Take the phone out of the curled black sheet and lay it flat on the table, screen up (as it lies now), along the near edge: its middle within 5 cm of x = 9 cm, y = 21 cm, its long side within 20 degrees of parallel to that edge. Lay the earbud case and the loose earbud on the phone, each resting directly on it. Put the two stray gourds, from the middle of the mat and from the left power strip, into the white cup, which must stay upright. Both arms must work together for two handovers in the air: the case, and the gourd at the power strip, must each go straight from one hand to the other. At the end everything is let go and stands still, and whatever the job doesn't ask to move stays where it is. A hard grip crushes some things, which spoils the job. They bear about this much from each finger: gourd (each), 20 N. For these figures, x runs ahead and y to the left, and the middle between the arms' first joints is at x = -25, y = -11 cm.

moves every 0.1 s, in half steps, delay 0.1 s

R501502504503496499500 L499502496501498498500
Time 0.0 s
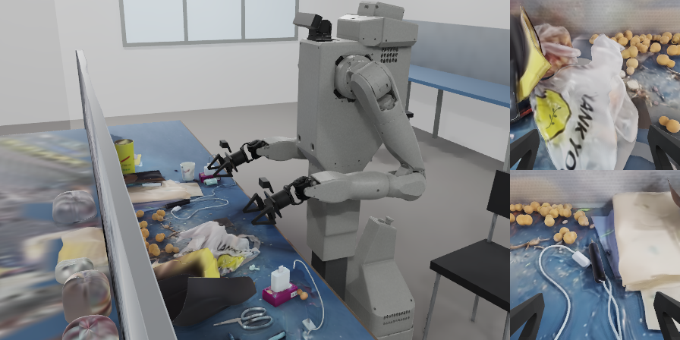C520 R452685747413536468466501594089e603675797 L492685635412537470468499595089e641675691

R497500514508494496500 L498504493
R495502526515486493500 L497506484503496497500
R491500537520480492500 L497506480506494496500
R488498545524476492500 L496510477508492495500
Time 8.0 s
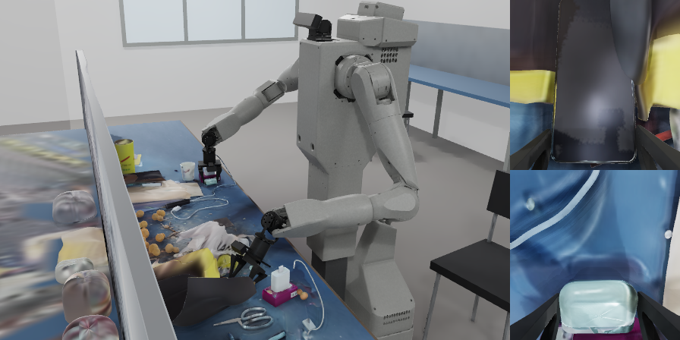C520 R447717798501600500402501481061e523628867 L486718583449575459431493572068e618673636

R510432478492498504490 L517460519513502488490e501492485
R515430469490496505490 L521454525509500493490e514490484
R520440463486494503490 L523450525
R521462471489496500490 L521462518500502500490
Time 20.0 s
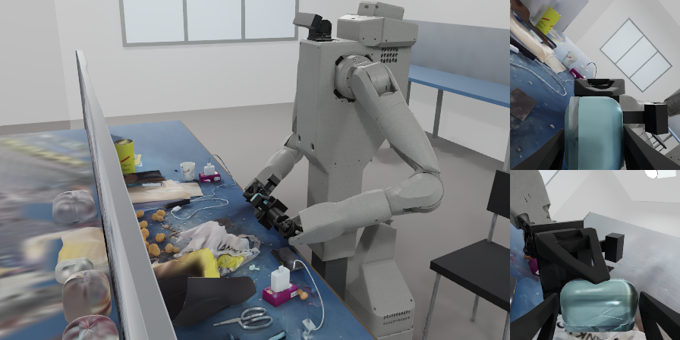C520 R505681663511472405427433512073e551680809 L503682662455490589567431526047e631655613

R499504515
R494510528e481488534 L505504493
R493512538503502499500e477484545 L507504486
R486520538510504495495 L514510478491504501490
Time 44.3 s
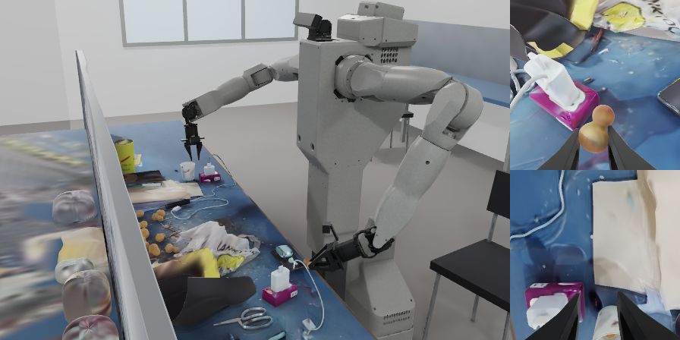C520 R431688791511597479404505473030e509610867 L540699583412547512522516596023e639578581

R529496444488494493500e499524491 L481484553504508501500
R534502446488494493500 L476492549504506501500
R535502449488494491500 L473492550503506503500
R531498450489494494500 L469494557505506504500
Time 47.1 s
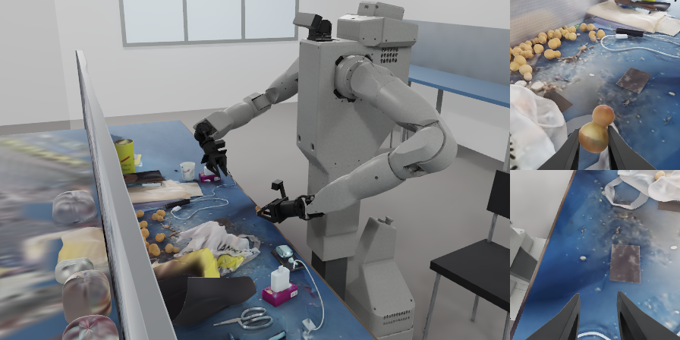C520 R468681722543564437415505447030e506641846 L502688653416531545549506587023e625611582

R527494448487496495500e508540467 L484504567506508500500
R529498449488496493504 L473494556505506504500
R529496449488494493500 L469492555505506504500
R528496451488496493500 L469492555505506504500
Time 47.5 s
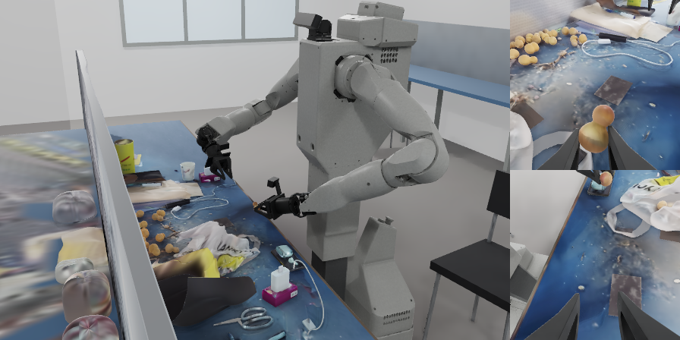C520 R474680712547557433417503444031e507648840 L499690666419529550553502585023e622620584

R527494450487496495500 L469494555503508503500
R526498452489496496500 L472494554504506501500
R524502458493496495500 L474494548504504501500
R518502468494498498500 L481496536
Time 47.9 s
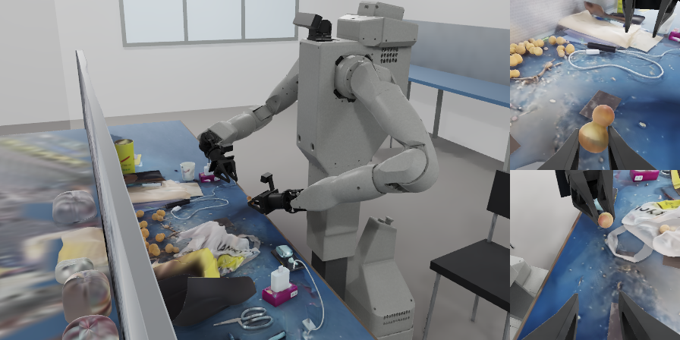C520 R479679703551550430419501441033e508653834 L494688676420527554556501583023e617628587

R513504477 L484498526501502503500
R511506483 L486500522
R510508484 L487500519
R509506486 L489498517
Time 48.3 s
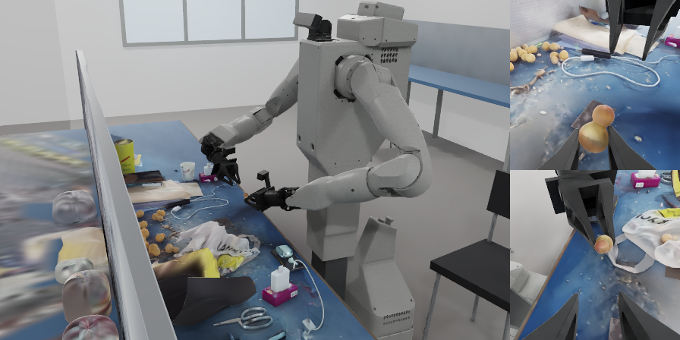C520 R482680698552548430419500441033e508655831 L491688681421525555557501582023e614633589

R509506488499500497500 L493498514
R503504492 L495500509e501514509
R503506492 L494500511e501514509
R506506489 L497502514
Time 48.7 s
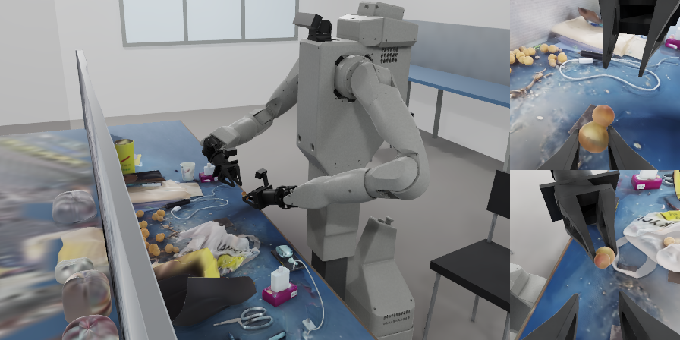C520 R483681696552548429420501441033e509657829 L489687683420525555557501582023e612635590

R508506490 L496504516
R505504493 L498502510
L499500504
hold
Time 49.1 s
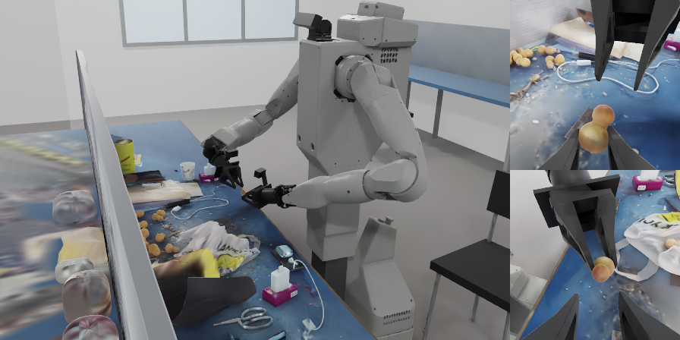C520 R484682695553547429420501441033e509657828 L488687686421525556557501582023e612637592

hold
R501502496
R505504491
R510506484
R513506481
R510504484
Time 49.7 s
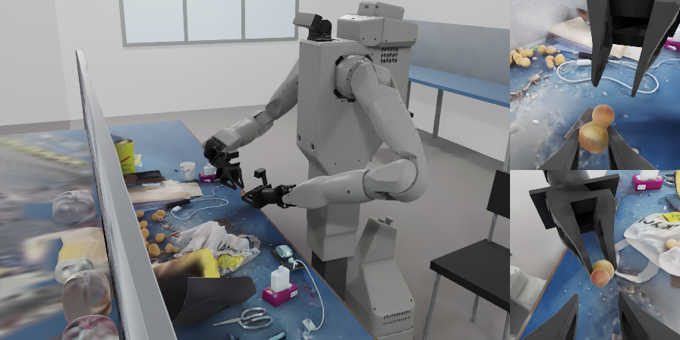C520 R485682693552548429419501441033e509658827 L488687686421525555557501582023e612637592

R507502488
R506504489
R509506488
R509506488
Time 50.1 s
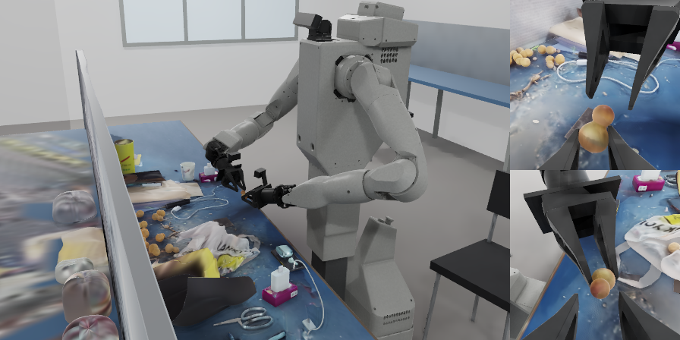C520 R487683691552547429419501441033e509659825 L488687686421525555557501582023e612637592

R505504491
R503504492
R501504496
hold
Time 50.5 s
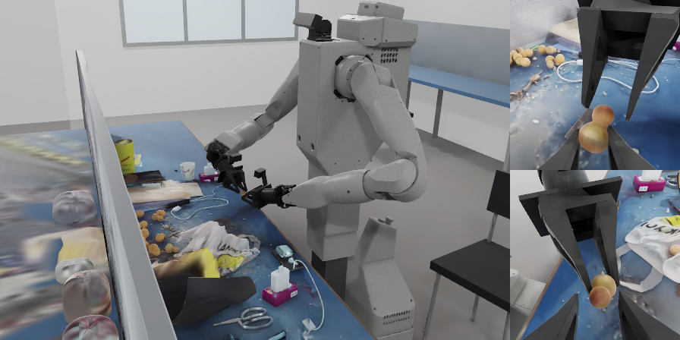C520 R488684689552547429419501441033e510660824 L488687686421525555557501582023e612637592

hold
hold
R501502498500500500495
R501502496500500500495
R502504494500500500495
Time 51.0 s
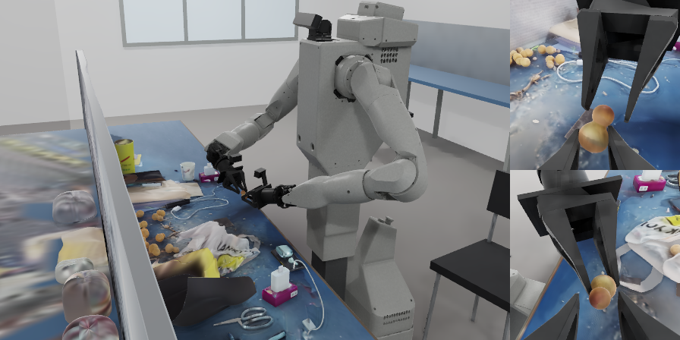C520 R488684689552547429419501441030e510660824 L488687686421525555557501582023e612637592

R503502492500498500495
R502502494500500500495
R501500498500500500495
R500498500500500500495
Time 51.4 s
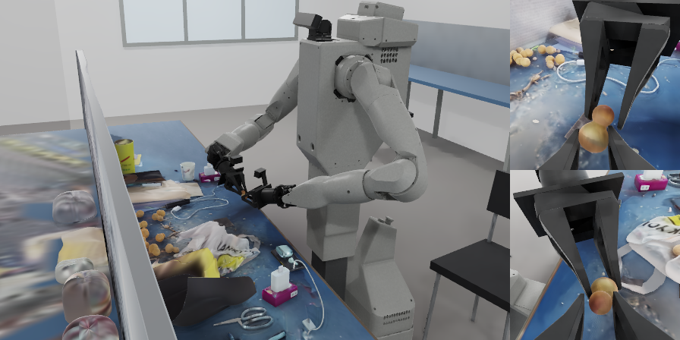C520 R489686688553547429420501441022e510661823 L488687686421525555557501582023e612637592

R500498500499500502495
R500498500500500500495
R500500500500500500495
R500500500500500500495
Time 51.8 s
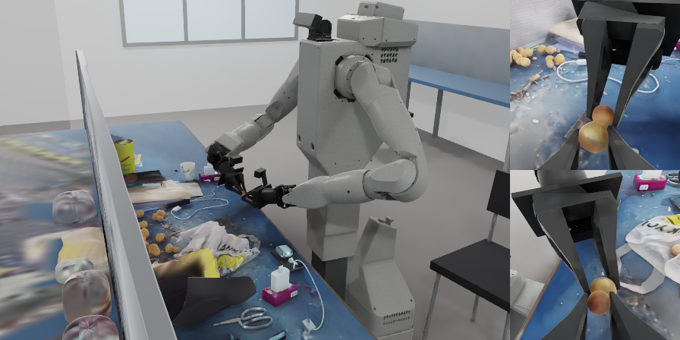C520 R489686688552548429419501441017e510661823 L488687686421525555557501582023e612637592

R502500501500500500495
R500500500500500500508 L500500500500502500522
L500500500500502500522
L504498499500502500513
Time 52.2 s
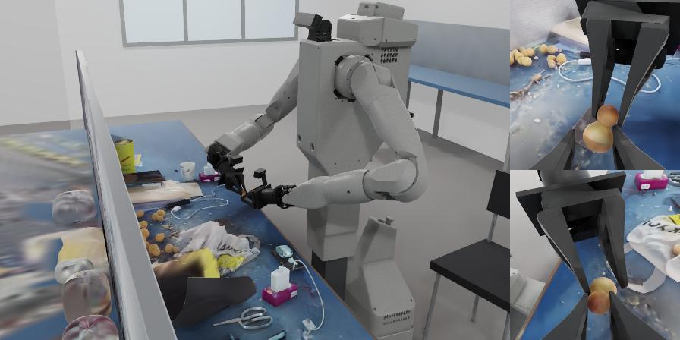C520 R489686688553548430420501440017e510661823 L488688685420525555557501582036e612637592

L512496502
R494494504 L515494499
R487492512 L520494497
R477490528501502503500 L524496492503502499507
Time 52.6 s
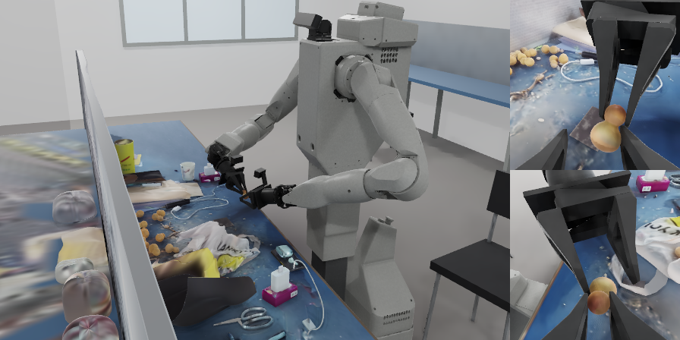C520 R490685688553547430420501440017e510661824 L488687684420525555557502582043e612635591

R472488541505502504500 L525496484501500498507
R472494554509502503500 L524498475498500499510
R473498556511502504500 L525496473500500500508
R473500556513502505500 L524498470500500500511
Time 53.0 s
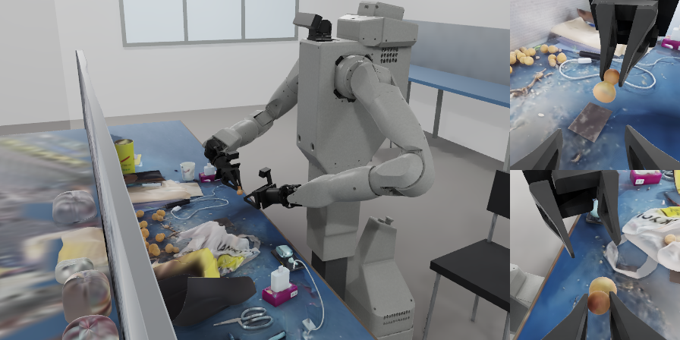C520 R484683695550551430418501443017e509657828 L493686681421525556558501581052e616631589

R473500556513502505500 L524498470501500498508
R473498556511504504500 L520498469499498497511
R473500558513504505500 L520498469498498499508
R474502559513504505500 L519498471500500500506
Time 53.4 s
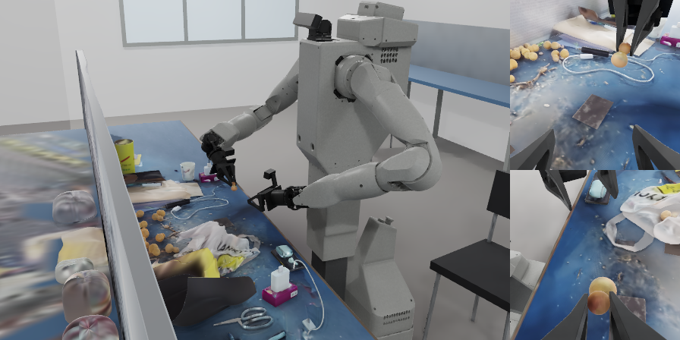C520 R478683705546557432416503445017e508652835 L497685676421526556558501581065e619626586

R475502557513504505500 L517500472
R475500557513504505500 L513500475
R474502559513502505500 L510500478
R474502559513502505500e504476529 L509500482
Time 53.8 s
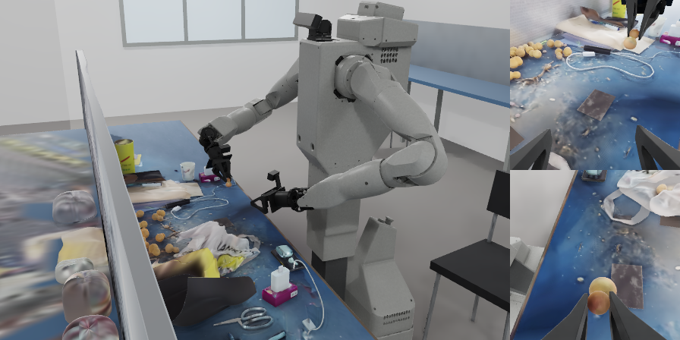C520 R473683715542564436414504448017e507646842 L500685672421526556558500581068e622621585

R473500556513504505500e505478527 L507500486
R474500554514504503500 L503500491
R481506557514502503500 L502500494
R475504557513504505500
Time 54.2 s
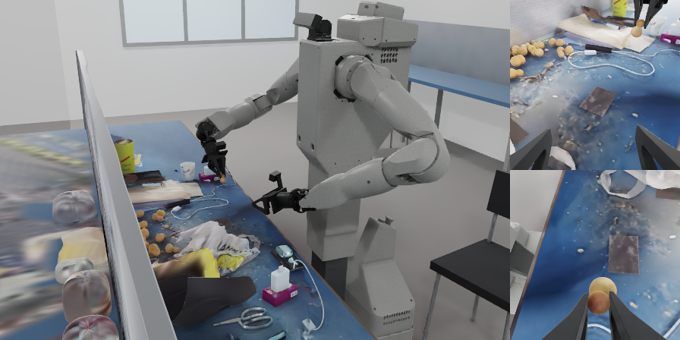C520 R467683725537571440413505451017e508641847 L501685670421526556558501581068e623619584

R473502558513504505500
R473500558514504503500
R475500557514504503500
R473500558513504505500
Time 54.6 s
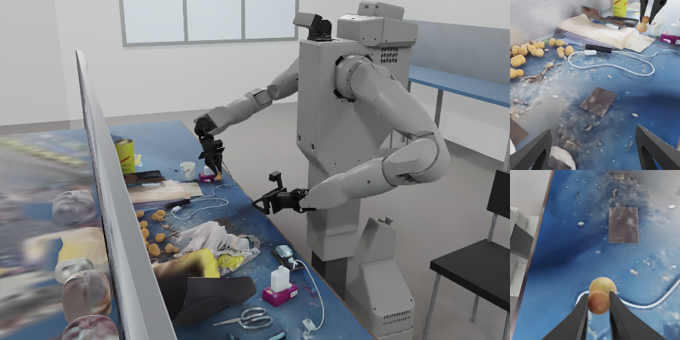C520 R462683735533577445411506454017e508635853 L501685670421526556558500581068e623619584

R472502560513504505500
R472502560513504505500
R473502558514504503500
R473500558514504503500
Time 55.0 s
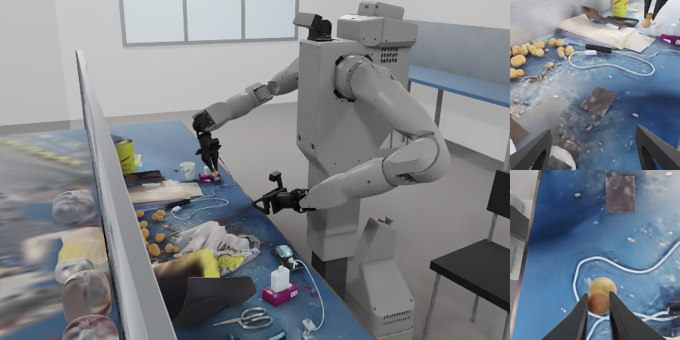C520 R457684746529582451410506458017e508630857 L502685670421526556558500581068e623619584

R471498557513506505500
R471498557513506505500
R472498560513504505500
R472500560514504503500
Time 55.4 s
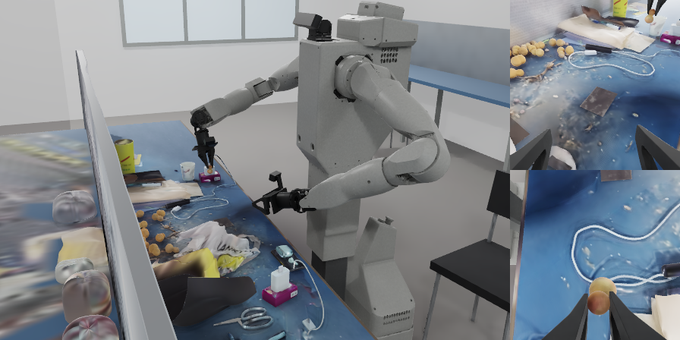C520 R451684756524587457408506461017e509625861 L502685670421526556558500581068e623619584

R473498558514504503500e506482513
R471498557513506505500
R474500554511506504500
R478508560514504503500
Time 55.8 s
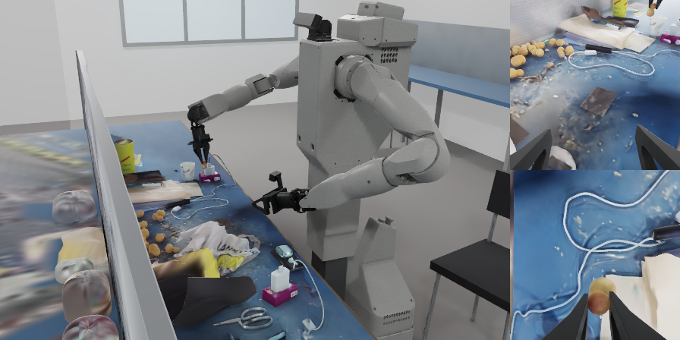C520 R444682766519591463406505465017e509620863 L502685670421526556558500581068e623619584

R476506559514504503500
R475500557514504503500
R475500557514504503500
R473498556512506502500
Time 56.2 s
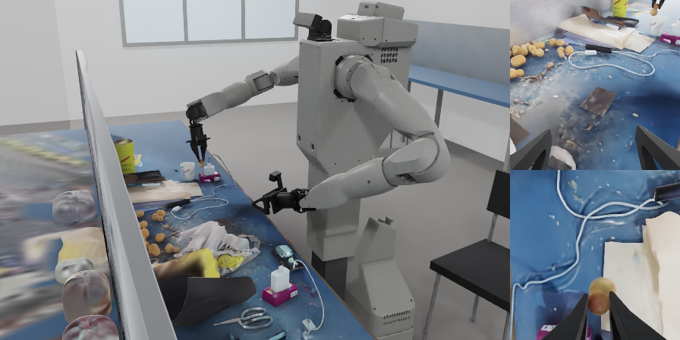C520 R439684776515594470405506468017e510617866 L502685670421526556558500581068e623619584

R473498558511506504500
R474498559513504505500
R474498559514504503500
R473498556514504503500
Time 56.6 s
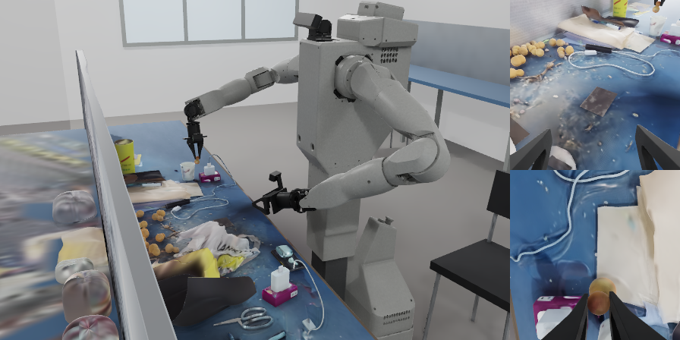C520 R434684787511597478404505472017e510613867 L502685669421526556558500581068e623619584

R473498556511504504500
R474498554511504504500
R474500559514506503500
R473500556514506503500
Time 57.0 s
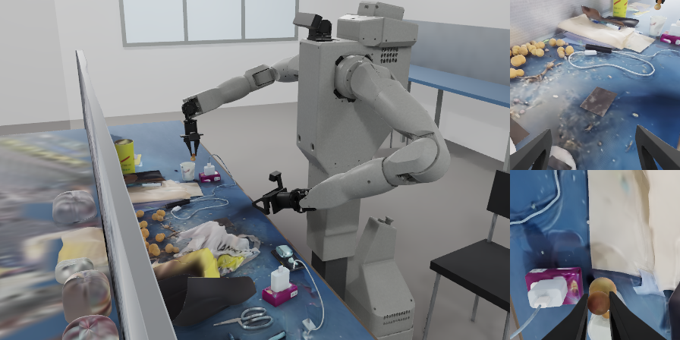C520 R428684797507599485403503476017e511610868 L502685669421526556558500581068e623619584

R476498555512504502500
R475496557511504504500
R475496557511506504500
R486498538508504501500e502502501
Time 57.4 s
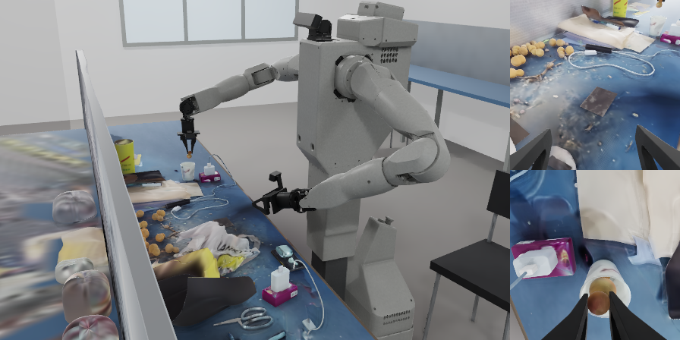C520 R423684807503600493402502479017e510609869 L502685669421526556558500581068e623619584

R489502530508502501500e501506498
R489506530506502500500
R494514528507502498500
R494516521
